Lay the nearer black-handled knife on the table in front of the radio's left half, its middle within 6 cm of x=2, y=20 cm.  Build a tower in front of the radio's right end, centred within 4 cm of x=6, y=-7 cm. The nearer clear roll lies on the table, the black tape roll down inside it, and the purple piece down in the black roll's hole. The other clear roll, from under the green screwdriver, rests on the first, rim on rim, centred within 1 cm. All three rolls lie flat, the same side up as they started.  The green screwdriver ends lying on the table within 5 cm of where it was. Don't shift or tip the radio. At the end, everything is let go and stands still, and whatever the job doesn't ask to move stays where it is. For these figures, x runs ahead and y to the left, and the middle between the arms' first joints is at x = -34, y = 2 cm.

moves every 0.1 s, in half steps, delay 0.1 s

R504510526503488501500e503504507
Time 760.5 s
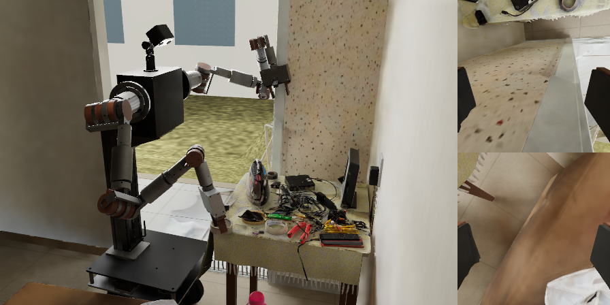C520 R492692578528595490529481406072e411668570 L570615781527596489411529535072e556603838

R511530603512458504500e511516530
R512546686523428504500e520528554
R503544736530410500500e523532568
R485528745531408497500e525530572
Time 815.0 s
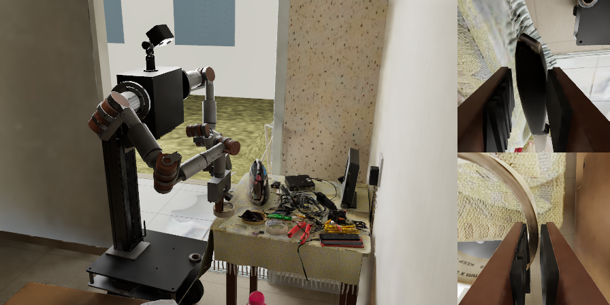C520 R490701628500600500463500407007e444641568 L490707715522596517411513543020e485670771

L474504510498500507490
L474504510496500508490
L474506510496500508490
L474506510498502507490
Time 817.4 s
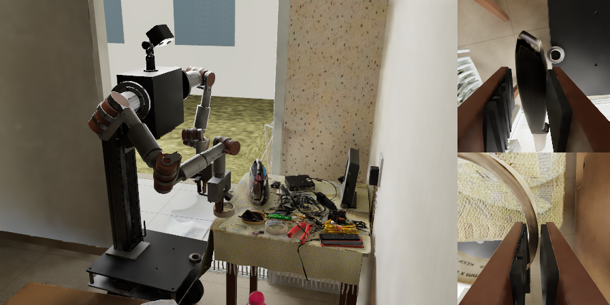C520 R490701628500600500463500407007e444641568 L467724720501597478412512545020e466688805

L482522503489500504490
L482524503487504505490
L485524506489504504490e463502544
L485524506489502504490e452500542
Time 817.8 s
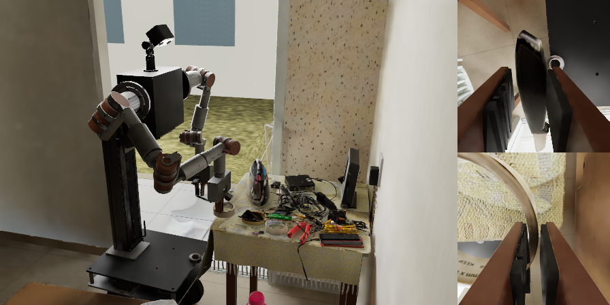C520 R490701628500600500463500407007e444641568 L464729721499595469412514546020e460690814

L487516505493500503490
L489516506493502503490
L486522503489502504490e469498537
L485526506489502504490e456494538
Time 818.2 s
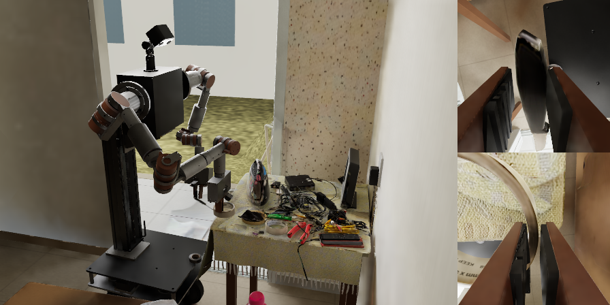C520 R490701628500600500463500407007e444641568 L461733721496592461412515546020e454690822

L485526506489502504490
L485526506489502504490
L489516506494502502490
L491516504492502501490e469492520
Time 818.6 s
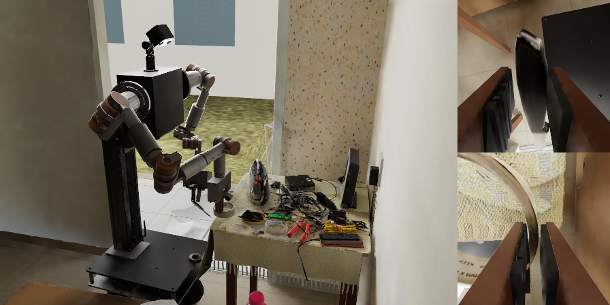C520 R490701628500600500463500407007e444641568 L458737721493588453412517545020e448689830

L487522500488502502490e464490529
L483526506489502506490
L484524504489504504490
L487526505488502502490
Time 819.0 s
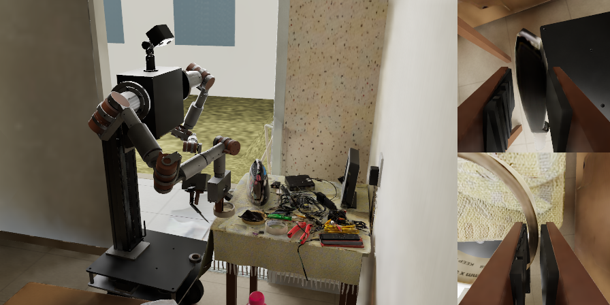C520 R490701628500600500463500407007e444641568 L456741721490584446412518545020e445688835

L491518504492502501490e478492517
L491518505494502502490e479492512
L487520500489500504490
L485524501487502505490
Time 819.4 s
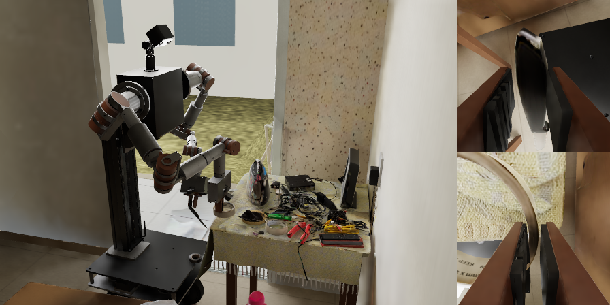C520 R490701628500600500463500407007e444641568 L453745721488578439413521544020e443686841

L486526503489504504490
L487526505488504502490
L491518504492502501490e493496511
L491518504494502502490e492496507
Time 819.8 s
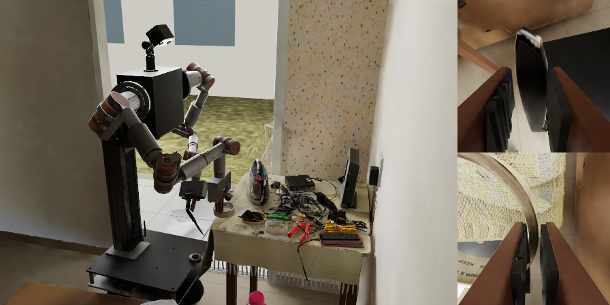C520 R490701628500600500463500407007e444641568 L450751721484572432413523544020e445686846

L489520500489502504490
L489522500489502504490
L490522502491502504490
L492518501492502501490
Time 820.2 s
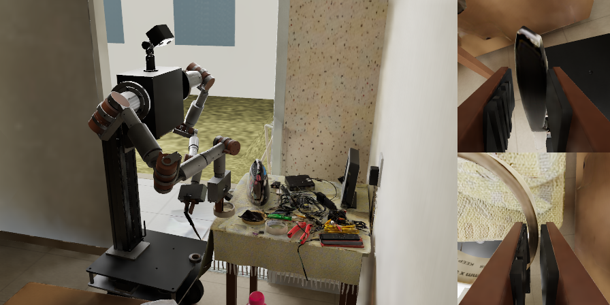C520 R490701628500600500463500407007e444641568 L448755721481566427413523543020e447686848

L493518503492502501490
L492514501494502502490
L494512500496502501490
L496510500494502500490
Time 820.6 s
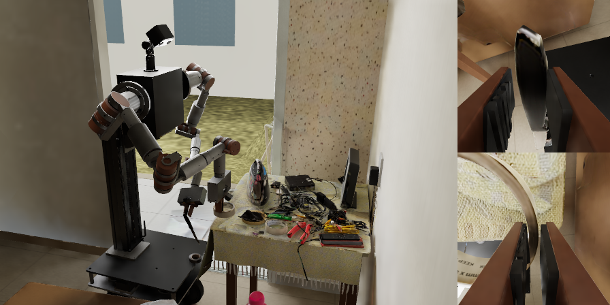C520 R490701628500600500463500407007e444641568 L447758721480562424413524542020e451686849

L494512502494502500490
L494512500494502502490
L496510500e504500499
L496508501496500501490e499500498
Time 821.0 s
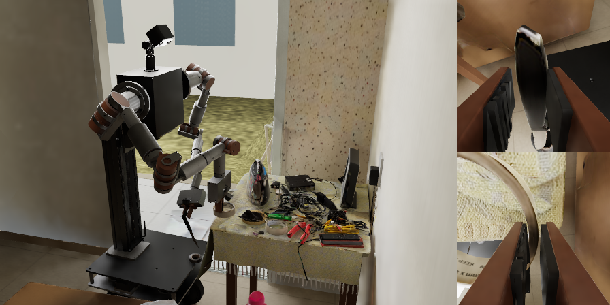C520 R490701628500600500463500407007e444641568 L445760721478557421413525542020e455686850

L496506500
L498508501497502499490
L497506499496502500490
L498506501
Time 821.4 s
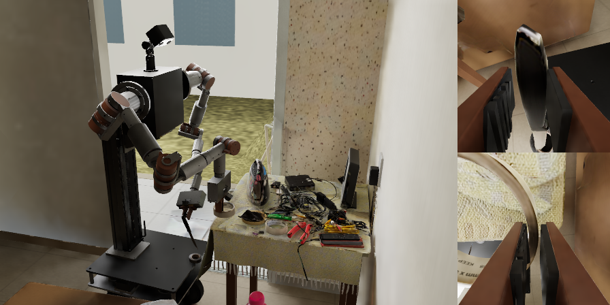C520 R490701628500600500463500407007e444641568 L445761721478555420413526542020e456686849

L496504501498502501490
L496504501
L498506501498500501490
L497504499
